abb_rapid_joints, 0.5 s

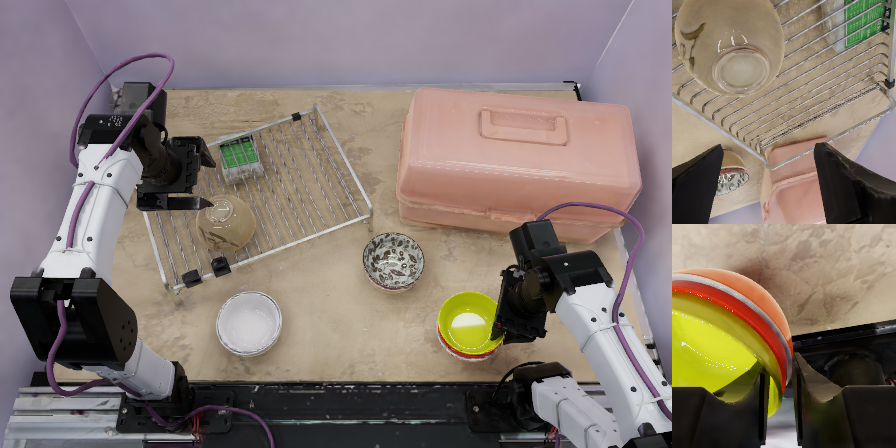R joints 10 53 41 -69 -2 28, 113 -260 91, 12 6 -99, -31 -94 -10, 15. L joints -1 90 89 -69 3 -92, 349 250 207, 31 -6 -95, 95 0 31, 70. Camera -148 5 966, 48 2 -88, 0 -100 -2
T_ROB_R: MoveAbsJ [9.6,53.3,40.7,-68.7,-2.2,27.9], vmax, fine, tool0;
T_ROB_R: g_MoveTo 15.0;
T_ROB_L: MoveAbsJ [-1.5,90.4,89.0,-69.4,2.7,-91.6], vmax, fine, tool0;
T_ROB_L: g_MoveTo 69.5;

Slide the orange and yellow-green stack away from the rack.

T_ROB_R: MoveAbsJ [8.4,52.5,33.1,-57.8,-5.7,23.9], vmax, fine, tool0;
T_ROB_R: g_MoveTo 0.0;
T_ROB_L: g_MoveTo 70.1;
